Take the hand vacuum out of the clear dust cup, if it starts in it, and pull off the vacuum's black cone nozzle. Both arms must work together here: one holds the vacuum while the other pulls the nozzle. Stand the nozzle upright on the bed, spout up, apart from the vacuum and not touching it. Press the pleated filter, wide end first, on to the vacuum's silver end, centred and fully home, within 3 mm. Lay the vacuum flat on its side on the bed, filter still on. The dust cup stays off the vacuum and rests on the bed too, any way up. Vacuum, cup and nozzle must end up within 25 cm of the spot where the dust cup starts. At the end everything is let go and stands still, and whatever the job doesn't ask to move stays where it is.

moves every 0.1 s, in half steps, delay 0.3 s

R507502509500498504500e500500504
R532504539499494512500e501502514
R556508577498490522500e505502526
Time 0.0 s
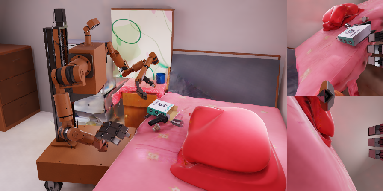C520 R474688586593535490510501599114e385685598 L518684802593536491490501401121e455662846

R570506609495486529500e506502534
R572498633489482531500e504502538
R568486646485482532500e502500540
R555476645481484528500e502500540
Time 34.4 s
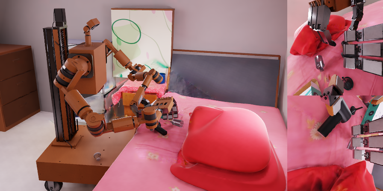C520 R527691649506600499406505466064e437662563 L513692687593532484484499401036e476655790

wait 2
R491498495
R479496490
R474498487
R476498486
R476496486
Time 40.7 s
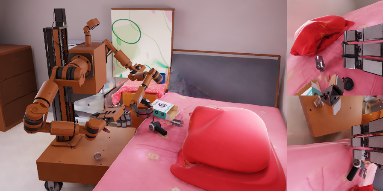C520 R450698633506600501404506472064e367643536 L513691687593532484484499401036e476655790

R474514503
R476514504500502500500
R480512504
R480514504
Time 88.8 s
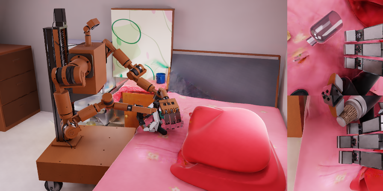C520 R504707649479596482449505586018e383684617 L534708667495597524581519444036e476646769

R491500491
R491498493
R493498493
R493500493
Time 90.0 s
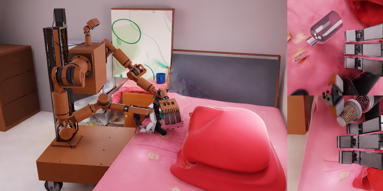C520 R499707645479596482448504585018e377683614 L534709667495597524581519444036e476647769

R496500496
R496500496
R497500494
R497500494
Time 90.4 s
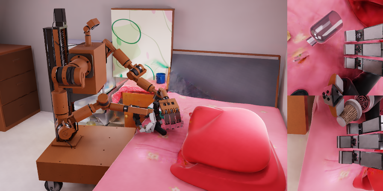C520 R498706645479596482448504585018e376683614 L534709667495597524581519444036e476647769

R496498496
R496498496
R498500496e491496509
Re493496511
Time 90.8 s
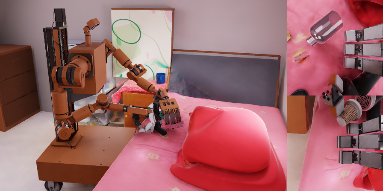C520 R497706644479596482448504585018e375683613 L534709667495597524581519444036e476647769

hold
hold
hold
R507502505500502500500 L500500500
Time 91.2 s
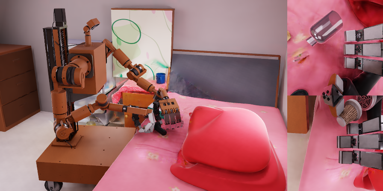C520 R497706644479596482448504585018e373682614 L534709667495597524581519444036e476647769

R515506512502504500500 L498500498
R516506514
R515504510502504498500 L498500498
R511502509
R509500507
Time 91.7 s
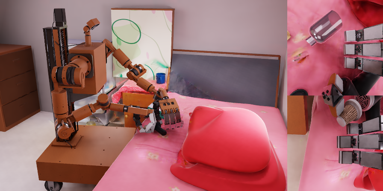C520 R499707645479596483450504586018e375682616 L534708667495597525581518444036e475647769

R511500509
R511502507
R507500505
R507500505
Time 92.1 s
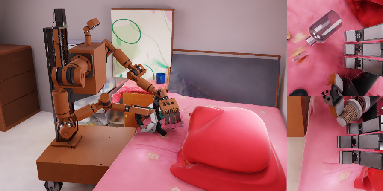C520 R501707647479597484451504587018e377682619 L534708667495597525581518444036e475647769

R509500505
R507500505
R507500505
R507500505
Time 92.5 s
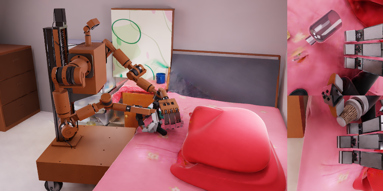C520 R503707648479596484451504587018e379683620 L534708667495597525581518444036e475647769

R505500506
R504500504e513504491
R504500504e515504488
R504500504
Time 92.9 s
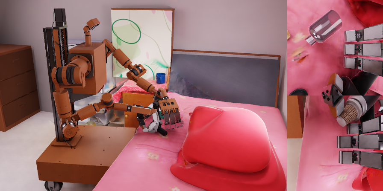C520 R504707648479596483451504587018e380683621 L534708667495597525581518444036e475647769

R502500504
R503500506
R503500506
R503500506
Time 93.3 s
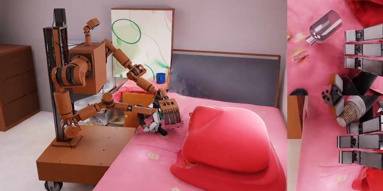C520 R505708649479596484452504587018e382683620 L534709667495597525581518444036e475647769

R503500506
R503500506e511504493
R503500508e513504491
R503500508
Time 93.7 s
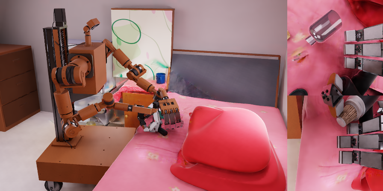C520 R505708649479596483452505587018e383683620 L534708667495597525581518444036e475647769

R503502508
R503502510
R501500508
R501500506
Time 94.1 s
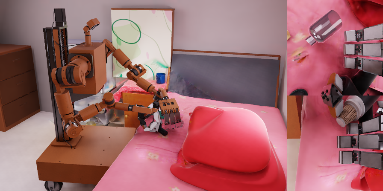C520 R506707650479596482452506587018e385684619 L534709667495597525581518444036e475647769

R501500506
R499500506
R501500506
R501502506
R499502506
R501500506
R501500506
R501500506
R501500506
R499500506
R499502506
R501502506
R501500506
R501500506
R498500504
R498500502
R498500502
R498500502
R498500500
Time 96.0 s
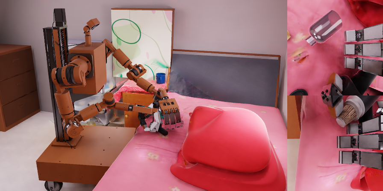C520 R506707650479596482452506587018e385684620 L534709667495597525581518444036e475647769

R498500498
R498500498
R498500498e505502489
Re507502489
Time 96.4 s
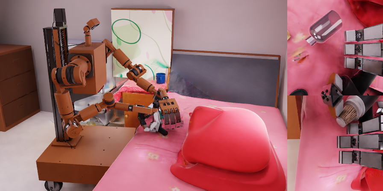C520 R506708650479596483452505587018e385684619 L534709667495597525581518444036e475647769

hold
hold
hold
L500490502
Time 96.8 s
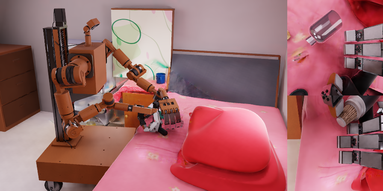C520 R505708650479596483451504587018e385684618 L534709667495597525581518444036e475647770

L500478502
L502474502
L504472502
L504470502
L504472504
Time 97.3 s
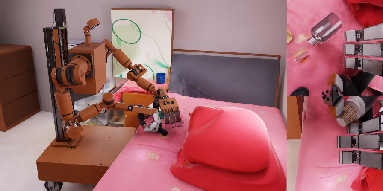C520 R505708650479596484451504587018e385684617 L534706667495597525581519444036e476648772

L504476504
L502476502
L500472500
L502470500
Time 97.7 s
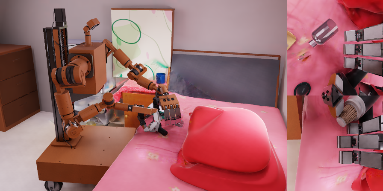C520 R505708650479596484451504587018e385684617 L534701667495597525581519444036e477648774

L502472500
L500472500
L500482500
L502494502
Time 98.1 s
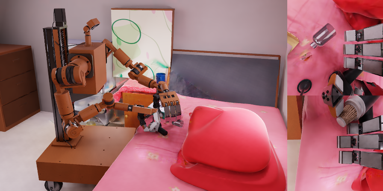C520 R505708650479596484451504587018e385684617 L534695668495597525581519444036e478648777

hold
hold
hold
hold
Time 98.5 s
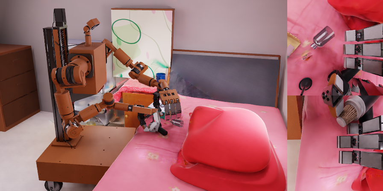C520 R505708650479596484451504587018e385684617 L534692668495597525581518444036e479647778

R498502500
R496500498
R496500498
R498500498
R498500496
R496500496
hold
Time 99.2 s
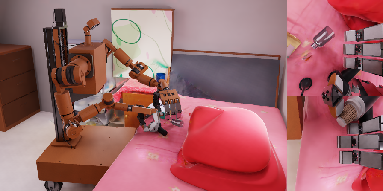C520 R505708650479596484451504587018e385684617 L534692668495597525581519444036e479647778

hold
hold
hold
R500500500500500500530
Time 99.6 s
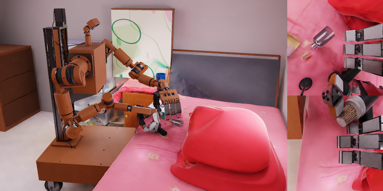C520 R504708649479596484451504587018e384684617 L534692668495597525581519444036e479647778

R500500500500500500530
R500500500500500500506
hold
hold
hold
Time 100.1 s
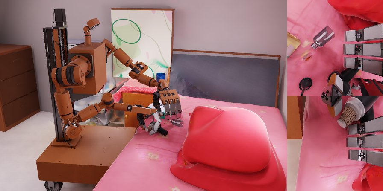C520 R504708649479596484451504587046e384684617 L534692668495597525581519444036e479647778

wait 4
R498488498
R495478494
R494474497
R496484498
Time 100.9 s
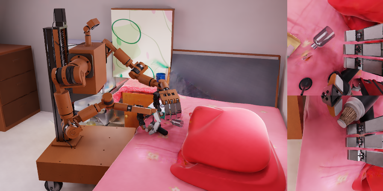C520 R504707650479596484451504587045e384684617 L534692668495597525581519444036e479647778

R496482498
R496476496
R496474498
R498474498
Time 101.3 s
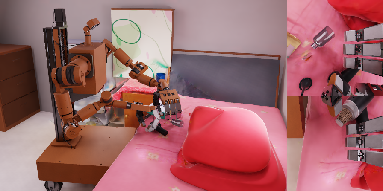C520 R503702649479597484451504587045e384684617 L534692668495597525581519444036e479647778

R498482498
R498482500
R496476498
R496472498
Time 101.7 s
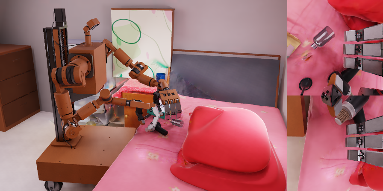C520 R502697648479596484451504587045e384684618 L534692668495597525581519444036e479647778

R498472498
R498482500
R500494500
hold
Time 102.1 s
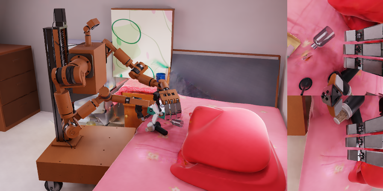C520 R502692648479596484451504587045e384684619 L534692668495597525581519444036e479647778

hold
hold
hold
hold
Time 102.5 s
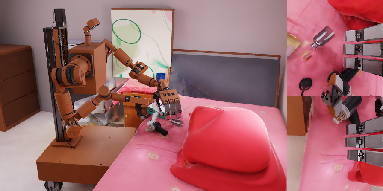C520 R502690648479597485451503587045e385684619 L534692668495597525581519444036e479647778

hold
hold
hold
hold
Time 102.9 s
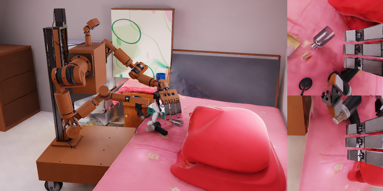C520 R502690648479597485451503587045e385684619 L534692668495597525581519444036e479647778

hold
hold
hold
hold
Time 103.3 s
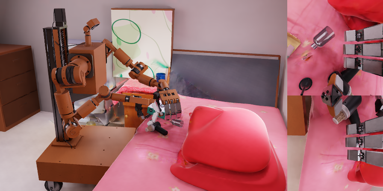C520 R502690648479597485451503587045e385684619 L534692668495597525581519444036e479647778

done
